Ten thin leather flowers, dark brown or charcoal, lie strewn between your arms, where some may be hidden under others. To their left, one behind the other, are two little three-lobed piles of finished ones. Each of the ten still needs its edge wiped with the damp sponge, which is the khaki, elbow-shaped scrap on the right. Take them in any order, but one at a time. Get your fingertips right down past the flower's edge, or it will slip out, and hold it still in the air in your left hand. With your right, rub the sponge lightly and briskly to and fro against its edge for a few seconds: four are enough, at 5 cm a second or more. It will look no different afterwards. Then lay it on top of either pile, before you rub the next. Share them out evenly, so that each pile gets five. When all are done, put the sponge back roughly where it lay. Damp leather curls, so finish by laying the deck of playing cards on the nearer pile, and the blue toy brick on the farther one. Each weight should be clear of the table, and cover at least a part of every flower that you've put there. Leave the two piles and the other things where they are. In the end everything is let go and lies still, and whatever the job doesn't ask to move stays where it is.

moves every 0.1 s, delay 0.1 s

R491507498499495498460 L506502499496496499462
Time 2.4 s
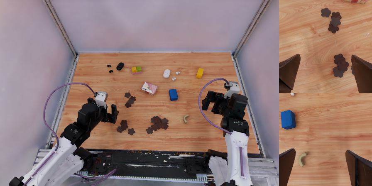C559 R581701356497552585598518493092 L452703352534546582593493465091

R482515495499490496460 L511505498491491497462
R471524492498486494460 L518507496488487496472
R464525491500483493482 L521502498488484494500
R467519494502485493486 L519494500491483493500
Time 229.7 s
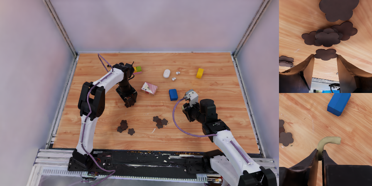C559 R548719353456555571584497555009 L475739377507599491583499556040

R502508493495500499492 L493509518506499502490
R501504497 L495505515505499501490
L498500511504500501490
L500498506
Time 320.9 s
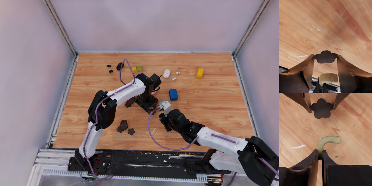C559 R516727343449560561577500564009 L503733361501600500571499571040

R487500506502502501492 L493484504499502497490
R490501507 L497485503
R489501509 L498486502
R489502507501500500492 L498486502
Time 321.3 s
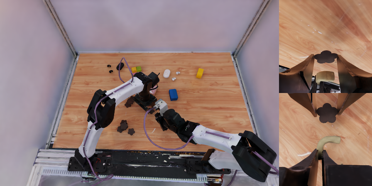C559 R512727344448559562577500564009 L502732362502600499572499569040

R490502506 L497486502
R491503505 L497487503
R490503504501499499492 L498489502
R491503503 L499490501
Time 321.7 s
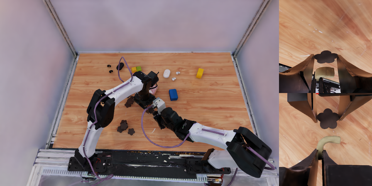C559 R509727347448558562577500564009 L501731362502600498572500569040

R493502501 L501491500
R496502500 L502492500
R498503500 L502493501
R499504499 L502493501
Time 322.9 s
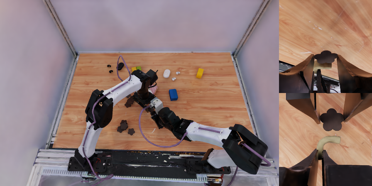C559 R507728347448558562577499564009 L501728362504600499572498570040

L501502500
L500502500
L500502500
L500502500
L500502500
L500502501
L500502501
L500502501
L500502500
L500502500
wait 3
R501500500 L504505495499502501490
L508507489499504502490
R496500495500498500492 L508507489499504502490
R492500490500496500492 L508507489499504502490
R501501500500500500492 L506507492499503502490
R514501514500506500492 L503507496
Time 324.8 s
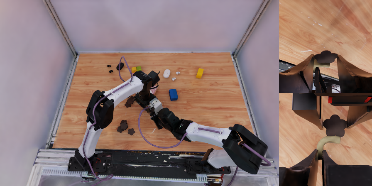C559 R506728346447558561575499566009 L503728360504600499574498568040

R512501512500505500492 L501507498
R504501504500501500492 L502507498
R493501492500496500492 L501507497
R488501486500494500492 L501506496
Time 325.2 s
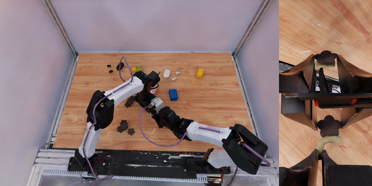C559 R508728348449558563577499564009 L504729361503600500574498567040

R499500498500499500492 L501503496
R513501513500506500492 L501500497
R512501512500505500492 L500498498
R504500504500502500492 L500498498
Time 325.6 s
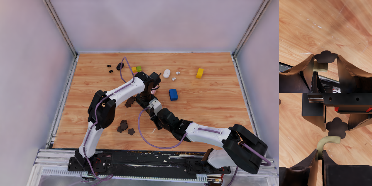C559 R507728346447558562575499566009 L504730360502600499574499567040

R494500493500497501492 L500499497
R490500489500495500492 L500499496
R501500500500500501492 L500499497
R512501512499505501492 L502499499
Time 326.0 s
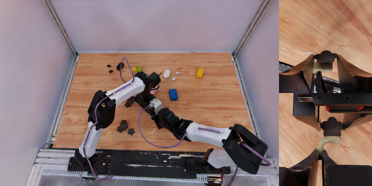C559 R506728346447558562575498566009 L503730360500600498574501567040

R510501510499504501492 L503499501
R502501502499501501492 L503499500
R495500493500498500492 L500499497
R490500489500496500492 L499499496
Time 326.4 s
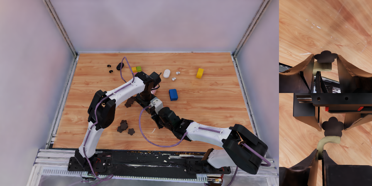C559 R507728347448558562576499565009 L504730361502600500574499567040

R501500500500501500492 L499499497
R513500513500506501492 L501499499
R510501510499505501492 L503499501
R503500503499501501492 L503499501
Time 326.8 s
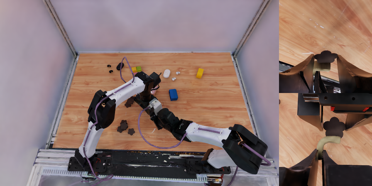C559 R507728346447558562575499566009 L503730360501600499574500567040

R496500495500498500492 L499499497
R491500489500496500492 L499499497
R502500501500501500492 L499499497
R513500513500506500492 L500499498
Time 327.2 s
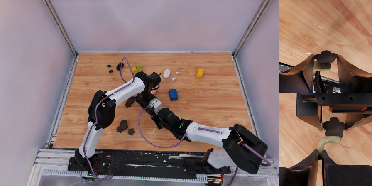C559 R506728346447558562575499566009 L503730360501600499575500567040

R510500510499505501492 L502499501
R503500503499501501492 L502499501
R496500495500498500492 L499499497
R491500490500496500492 L499499497
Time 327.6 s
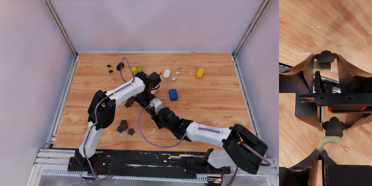C559 R507728347447558562576499565009 L504730361502600500574499567040

R502500501500501500492 L499499497
R513500513500506501492
R510500510499505501492 L503499501
R503500503499502501492 L502500501
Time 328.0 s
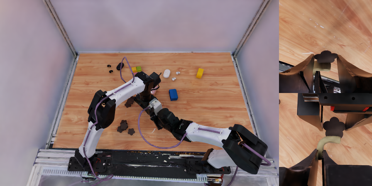C559 R507728346447558561575499566009 L503730360501600499575500567040

R496500495500499500492 L500499498
R492500490500496500492 L499499497
R503500502500502500492 L499500498
R513500514500506501492
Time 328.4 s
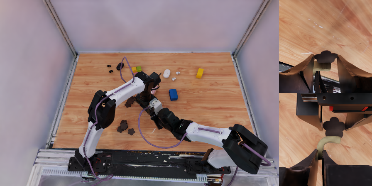C559 R506728346447558561575498566009 L503730360501600498575501567040

R510500510499505501492 L503500501
R503500503499502501492 L502500501
R496500495500499500492 L499500498
R491500490500496500492 L499500497
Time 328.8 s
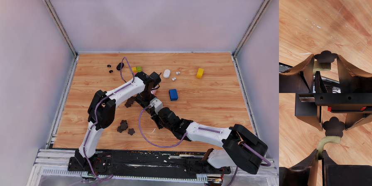C559 R507728347447559562576499565009 L504730361502600500574499567040

R502500502500501500492 L499500498
R513500513500506501492
R510500510499505501492 L502500501
R502500502499501501492
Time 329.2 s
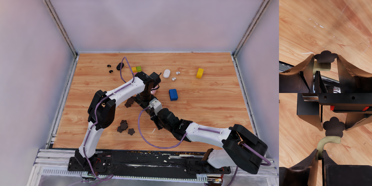C559 R507728347448559562576499565009 L504730360502600499574499567040

R495500495500498501492 L499500498
R491500490500496501492 L498500498
R498500498500500501492 L498500498
R504500504500502501492 L500500499
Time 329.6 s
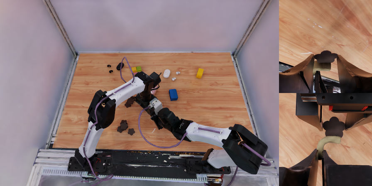C559 R507728346447559561575498566009 L503730360501600498574500567040

R510500510500505501492 L502500502
R512500512500506501492 L502499502
R512499513500506501492 L502499502
R508499509500504501492
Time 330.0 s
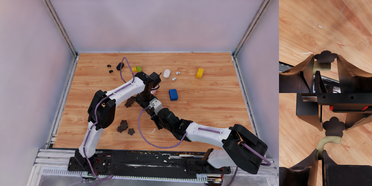C559 R507728347448559562576499565009 L504730360502600499574499567040

R504499505 L499500498
R501499501500501501492 L497500497
R499499499 L497499497
R499499500500500501492 L497500497
L497500497
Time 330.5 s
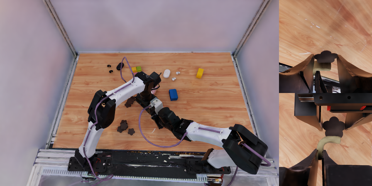C559 R507728347448559562576499565009 L504730360503600499574498567040

L498500498
L498500498
R501499502 L498499498
R501499502 L499499498
R501499502
R501499502
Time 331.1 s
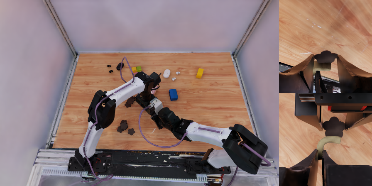C559 R507728347447559561575499566009 L504730360502600499574499567040

R501499502
R513500503500504500492 L488500504500501500490
R525501503500507500492 L478500510501502500490
R540502503501510500492 L467500519502503500490
R552504502501511500492 L460497533505504500490
R554508500500511499492 L459498545510504501490
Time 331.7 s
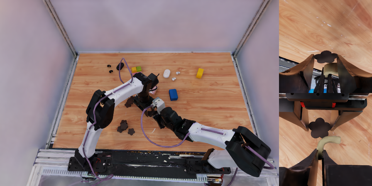C559 R511727347449557564578500563009 L500731357503600492576503565040

R553512497498509498492 L455501553512503502490
R552516493496507497492 L454503553513504503490
R552519491495506496492 L455503553513505504490
R551520488495505497492 L454505555513505504490
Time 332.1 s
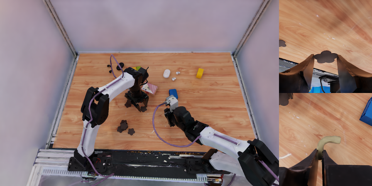C559 R526725351457554572585499552009 L490730365506599491578501563040

R548520487494504497492 L454506555513505504490
R544521486494503497492 L456508555514505505490
R533521485494501497492 L464508550513504505490
R525522484493499497492 L471515544513504506490
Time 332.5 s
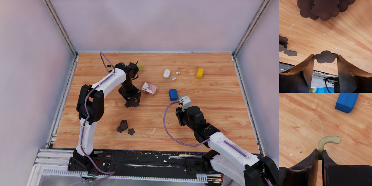C559 R541725352464553577590498543009 L480729372507599493580498560040

R521522484493499498492 L477521540512503506490
R520521485493500498492 L479527537512503507490
R519519486494501499492 L479529537511501507490
R514519485494500499492 L478530536511500507490
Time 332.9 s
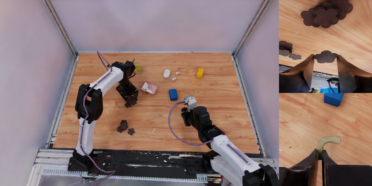C559 R548726351467554577591497540009 L478730375509599495582496557040

R512519485494499499492 L477530534510500508490
R508519486493499499492 L478527532510499508490
R505519486493498500492 L480527531510499508490
R502518486494498500492 L481528530509498508490
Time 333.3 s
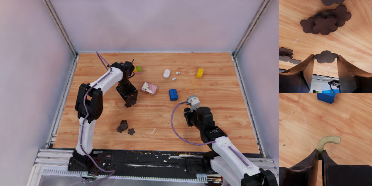C559 R551727351469554578592497539009 L477732376509599495583495556040

R502517487494498500492 L481527529509498508490
R502517487494498500492 L481526529509498508490
R502517487494498500492 L481526529509498508490
R502515488495499500492 L481524529509498508490
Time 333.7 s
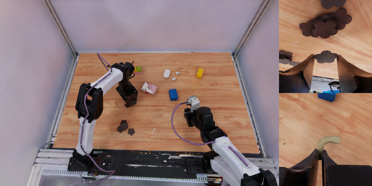C559 R551728350468556577592498540009 L477734376509599496583495555040

R500510492497499500492 L481523529509498508490
R499503497 L480522528509498508490
L480522528509498508490
L480521528509498508490
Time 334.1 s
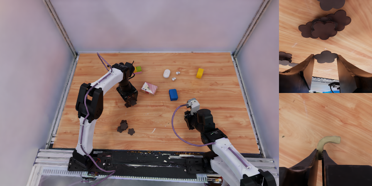C559 R552731347467559574591499541009 L477735377509599496583494555040

L482519526508498508490
L486513521508498507490
L492506515507499506490
L496500510506500504490
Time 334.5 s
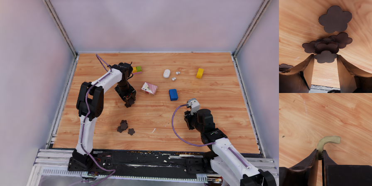C559 R552731347467559574591499541009 L473740382505600500582496557040

L498498505503500503490
L499497501
L501497499
L502497499
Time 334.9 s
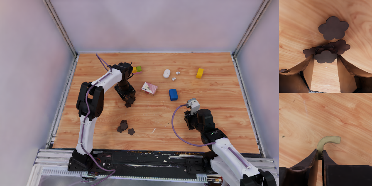C559 R552731347467559574591499541009 L471741384502600503582496556040

L502497499
L502497500
L502497501
L502497501
L502497501
L501498500
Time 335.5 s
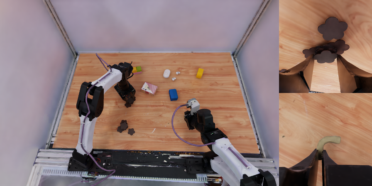C559 R552731347467559574591499541009 L472740384502600504582496556040

hold
hold
hold
hold
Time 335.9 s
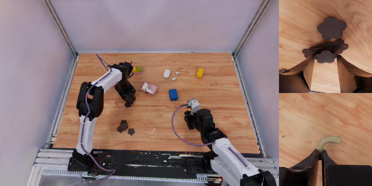C559 R552731347467559574591499541009 L472740385502600504582496556040

hold
hold
hold
L500500500500500499514
L500500500500500499514
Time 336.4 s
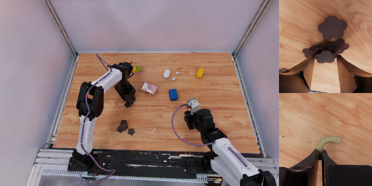C559 R551731347467559574591499541009 L472740384502600504582496556040

L501500500500500499512
hold
hold
hold
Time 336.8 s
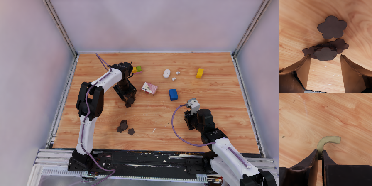C559 R551731347467558574591499541009 L472740384502600504582496556052

hold
L500488500
L500475500
L496466498501501501500
L493459497
R500503500 L479466488502505502500
R500506500 L466469482503509502500
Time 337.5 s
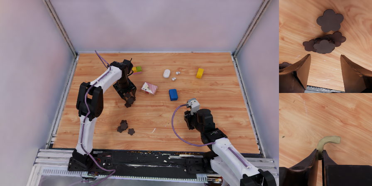C559 R551731347467558574591499541009 L472734384502600503583497556052

R501508500 L460473481505511503500
R501514499 L454480481506512503500
R501520497 L454488483506513504500
R501525495 L455494483506514504500
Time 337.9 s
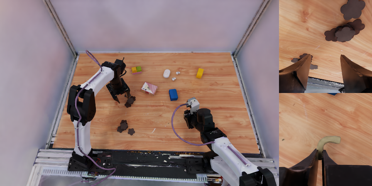C559 R551731349467557575591499541009 L462728377502600503587497549052

R502524495 L454495486507514504500
R501520496 L453495488509515504500
R501517497 L454495488509514504500
R501514496 L455495488509515504500
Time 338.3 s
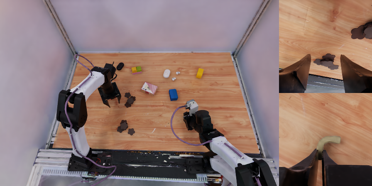C559 R551737348467558574591499541009 L449727370501600505592497539052

R501511496 L458495490509514504500
R501509496 L462497491508513504500
R502509495 L466497493507512504500
R503511493 L472498495506511504500
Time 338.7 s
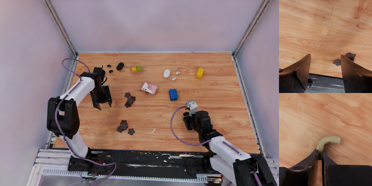C559 R551738349467557575591499541009 L438726365500600509596497529052

R502511492 L476498496506510504500
R502511492 L480499497505509504500
R503511491497501499492 L482499497505507504500
R503511491497501499492 L484498499505506503500
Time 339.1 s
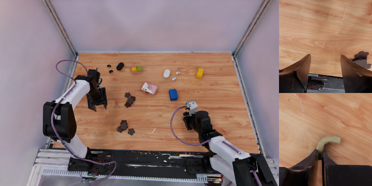C559 R551738350467556576591499541009 L432726363500599512598497521052

R502510492497500499492 L484499498505505503500
R502505496 L485498498505505503500
R501501499 L485498498504505503500
L488498500504504503500
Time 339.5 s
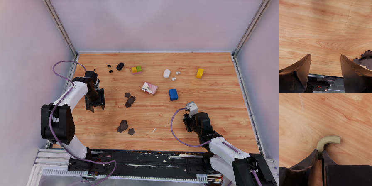C559 R551740348467558574591499541009 L429726362500599513599498516052

L490499501504502503500
L493499501503501502500
L494499501503501502500
L494498501503501502500
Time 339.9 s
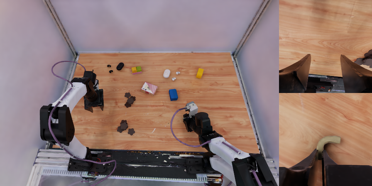C559 R551740348467558574591499541009 L428726362500599514599498514052

L494498501503500502500
L494499501503500502500
L496499501
L498501501
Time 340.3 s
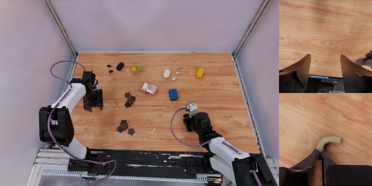C559 R551740348467558574591499541009 L427726362499599516599499514052

hold
hold
hold
hold
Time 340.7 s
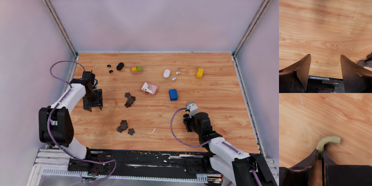C559 R552741347467559574591499541009 L427726362498598517599500514052

R500499500500500500522
R500499500500500500522
R500499501500500500519
hold
hold
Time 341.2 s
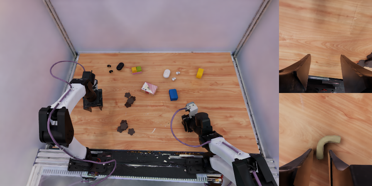C559 R552741347467559574591499541029 L427726362498598517599500514052

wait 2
R500485501
R500472501
R496462506
R493461509500499500500
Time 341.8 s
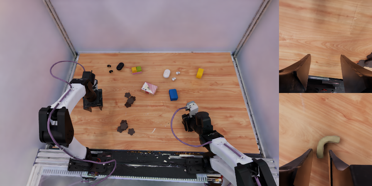C559 R551736348467558575591499541029 L427726362498598517599500514052

R484480514496495499540
R477494518493491497540
R471499524494489497540
R467498530497487498523
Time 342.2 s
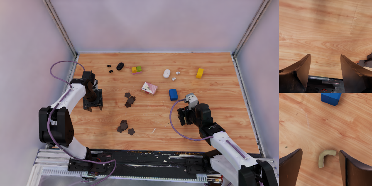C559 R547729354465562571590499545072 L427726362498598517599500514052

R464491534501486500518
R460484539504485501509
R457485541504484501500
R457487540503484501500
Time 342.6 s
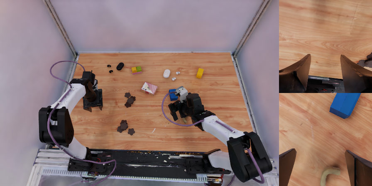C559 R539730364460566564584499554090 L427726362498598517599500514052

R457490538503484501500
R458492537502484501500
R457493535501483501500
R458495533500483501500
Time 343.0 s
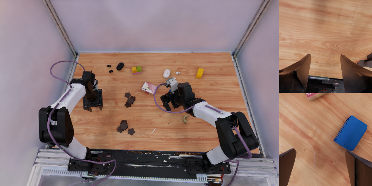C559 R530728376454566560578498562090 L427726362498598517599500514052

R459497530499483500500
R459500527497483499500
R459502525496483499500
R460503524496483499500
